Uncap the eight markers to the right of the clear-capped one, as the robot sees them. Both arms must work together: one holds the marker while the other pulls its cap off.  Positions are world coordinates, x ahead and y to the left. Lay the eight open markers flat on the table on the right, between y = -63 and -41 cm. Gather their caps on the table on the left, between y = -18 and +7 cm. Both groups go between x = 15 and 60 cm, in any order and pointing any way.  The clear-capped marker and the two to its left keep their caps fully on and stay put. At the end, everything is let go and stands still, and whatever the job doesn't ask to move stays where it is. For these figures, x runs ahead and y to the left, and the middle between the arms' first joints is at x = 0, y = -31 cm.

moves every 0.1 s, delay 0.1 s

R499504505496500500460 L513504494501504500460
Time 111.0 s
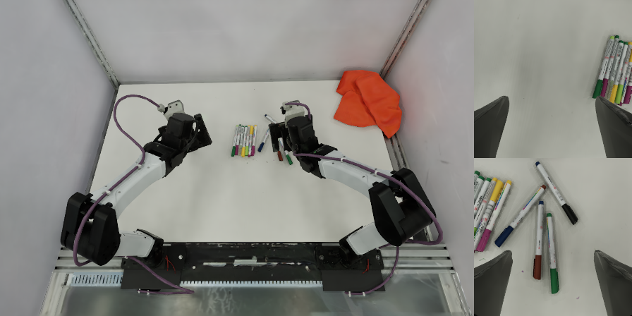C560 R541706387488549586598493518087 L460702381502561580595475517087

R499509510492499499460 L526508487501507501460
R498511514490499499460 L535510483502510501460
R496507519490499500473 L541508482504511500486
R495504519490498500478 L539505486505509499491
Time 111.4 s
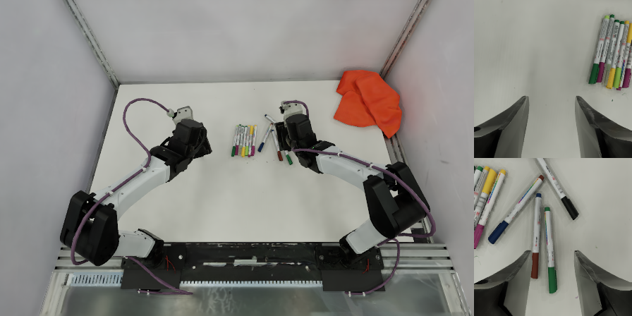C560 R542711389489557581598492519038 L467706376508563578597477509040

R494503518490498501490 L536503488506507499500
R495505517489498501500 L538503489506507499500
R495508516488498500500 L539506488506508500500
R495508515488498500500 L537508488505507500500
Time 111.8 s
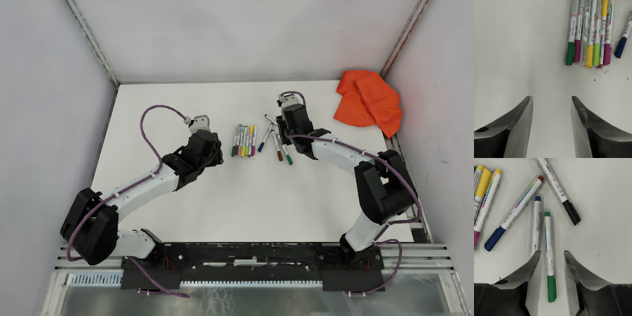C560 R542714394488565575598494521023 L479709369517561577597477496035

R495509515488498500500 L537509487505508500500
R496510513488498500500 L538507487505507499500
R497509513488499500500 L537507488506507499500
R497510512488499500500 L538507487506508499500
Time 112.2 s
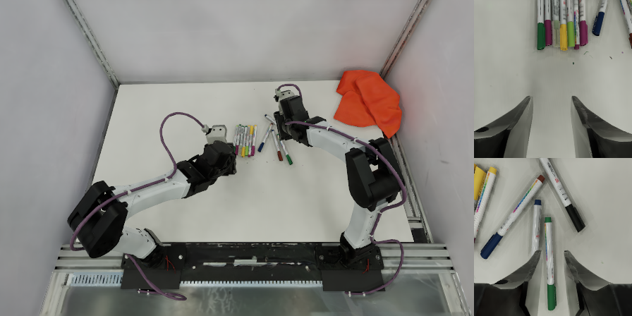C560 R541719398488574566597496522023 L491713363526560576596479484035

R497510512488498500500 L537507487505507498500
R498510510489498500500 L536506488505507498500
R498506507491499500500 L526502493505504498500
R499505504492499500500 L523501496505503498500
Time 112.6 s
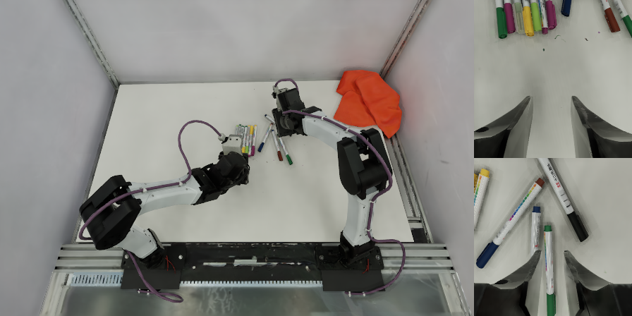C560 R540724402488581557597498523023 L501718358533559573594480474035

R498503503493499500500 L520500498505503498500
R498502504495499500500 L520501497505503499500
R499502505495499500500 L518500497504503499500
R499501504496499500500 L516498498504502499500
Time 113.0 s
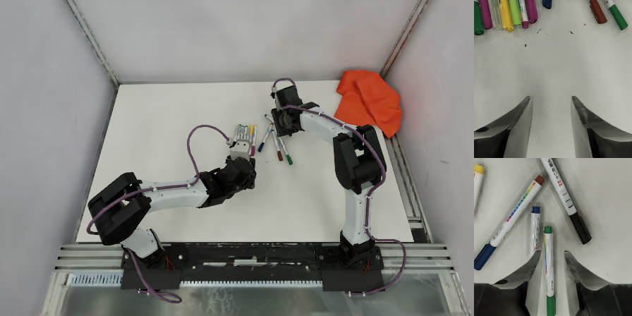C560 R540726402488585552597499524023 L506720355537559572593479469035

R499499505497499500500 L514496500504502498500
R499499505497499501500 L514496500505502498500
R498498505 L514495500505502498500
R498499506498499501500 L514496500504502499500
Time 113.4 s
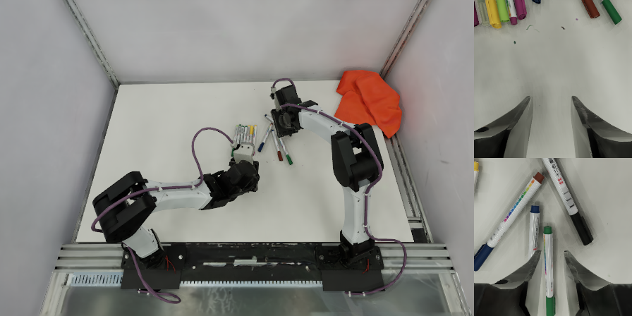C560 R540728402489587548597499524023 L509722354539558572592479467035

R498498506 L512497500504502500500
R498497505 L509495502504501500500
R499495505 L509493503504500499500
R499494505 L508491504504500499500
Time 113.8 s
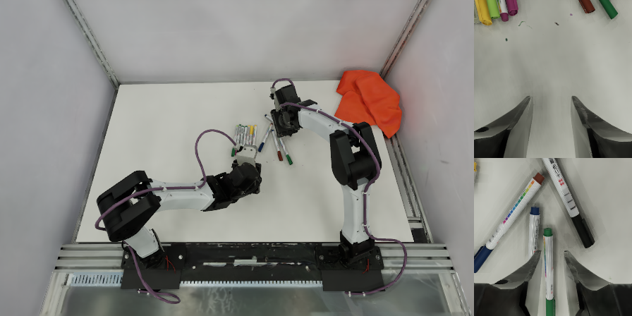C560 R540729403488588547597500525023 L511723353540558571592479466035

R499494505 L507491504504500499500
R499494506 L507490504504500499500
R499495505 L507490504504500499500
R499497503 L507491504504500499500
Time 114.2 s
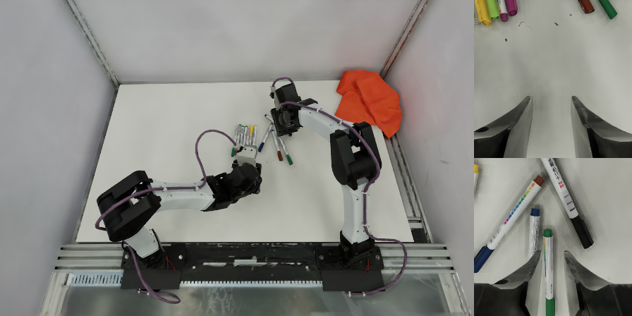C560 R540728403488587547597500525023 L511723353540558571592480465035

L506491504503500498500
L505493504
L502496502
L501498501
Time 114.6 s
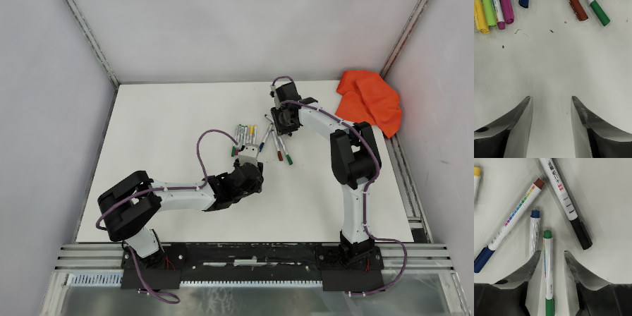C560 R540728404488588547597500525023 L512721354541555573591480465035

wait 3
R499507500500499500500
R498514499
R498514499
R500516495
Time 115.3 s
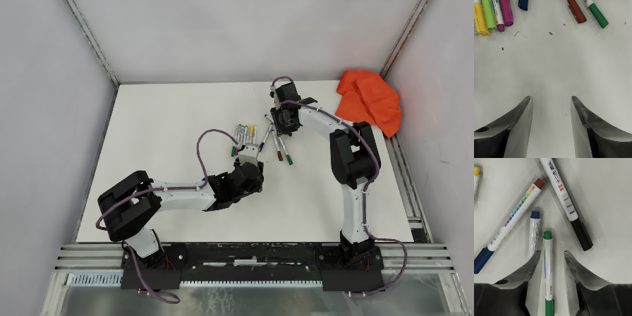C560 R540729404487588547597500526023 L513721354541555573591479465035

R503517491
R503516490
R504512490
R505507493
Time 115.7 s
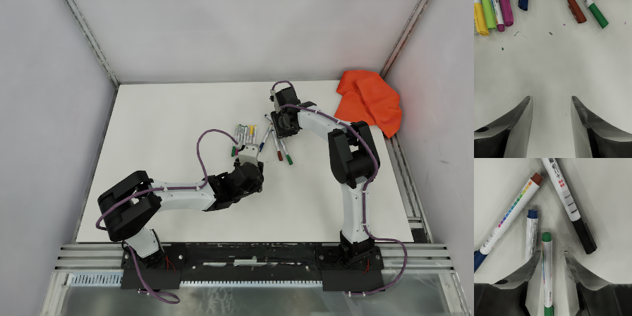C560 R540733403488588545597500526023 L513721354541555573591479465035

R505505494
R505504493
R505502495
R505503494
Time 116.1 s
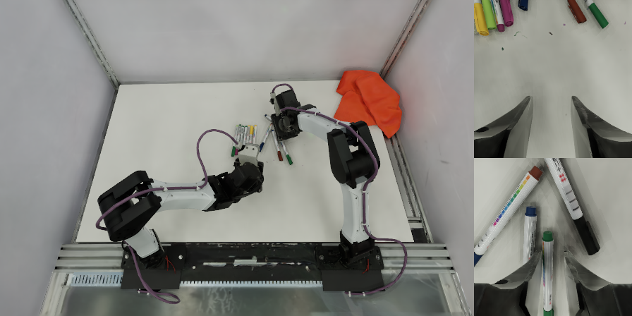C560 R541735402488588545597500526023 L513721354541555573591479465035

R505505494
R505505494
R505505494
R505505493
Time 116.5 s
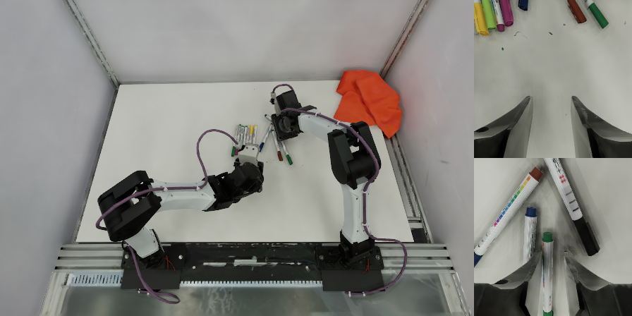C560 R541735402487588546596500526023 L513721354541555573591479465035

R505505493
R505505493
R505505493
R505505493
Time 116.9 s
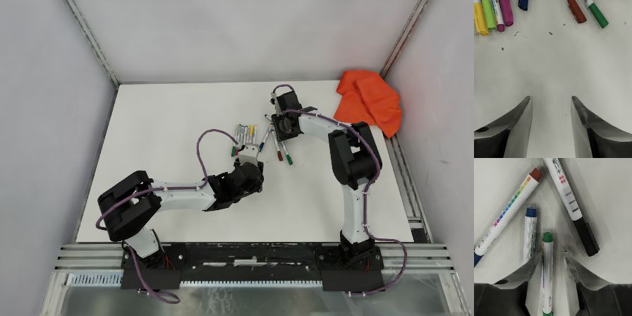C560 R541735402486586548596501527023 L513721354541555573591479465035

R505505493497500498500
R504505493497500498500
R504505493497500498500
R504505493496500498500
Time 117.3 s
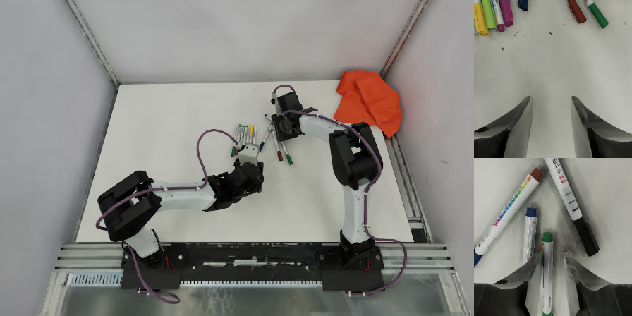C560 R541735402485586549596501527023 L513721354541555573591479465035

R504505493496500498477
R504505493496500498477
R501504494497500499486
R499504494497500499491
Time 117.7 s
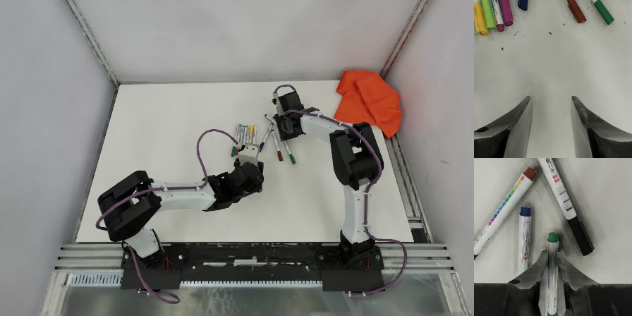C560 R542735402486586549596501527010 L513721354541555573591479465035

R498504494497500499491
R499504494497500499491
R500483495
R500462495
R500450496
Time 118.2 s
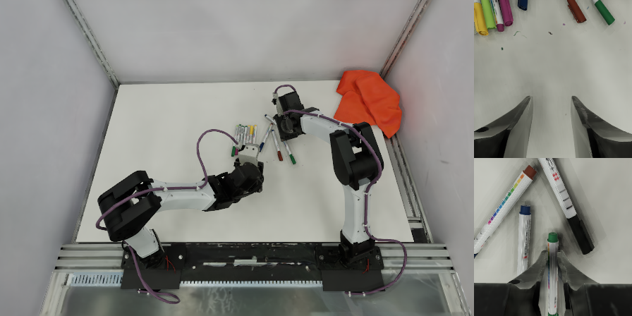C560 R543735401487588546596500527009 L513721354541555573591479464035

R497440504
R487436509509505507491
R479437508512510511491
R474448505513517515491
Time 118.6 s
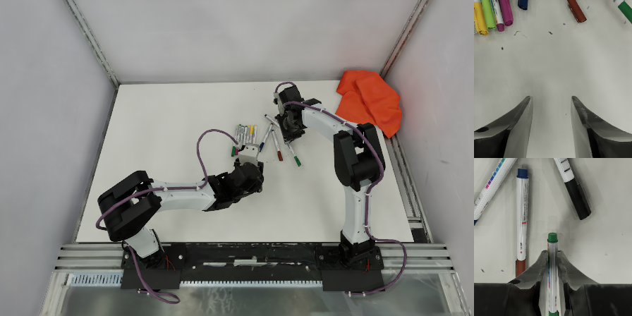C560 R545728395491593537597500525009 L513721354541555573591479465035

R470459503513521518491
R471471501512523519491
R472478503512525519491
R471477508514526520491
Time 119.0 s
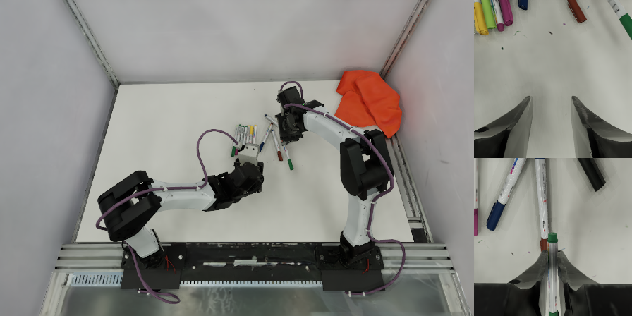C560 R540723388488592538599509509009 L513721354541555573591479465035

R469474512515527521491
R474471518516521517491
R475470521517520517491
R477471522517519516491
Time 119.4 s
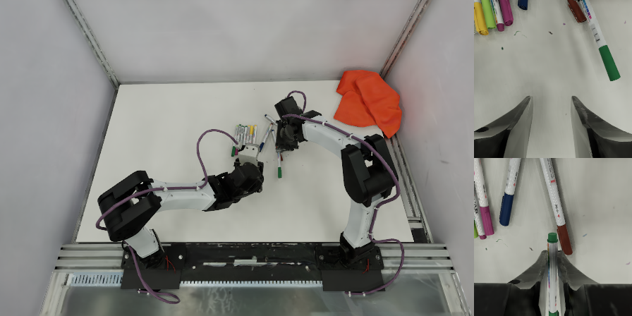C560 R536725383487591541597519488009 L513721354541555573591479465035

R477474518516518515491
R479472520515514513491
R479472522516513512491
R481472523516512512491
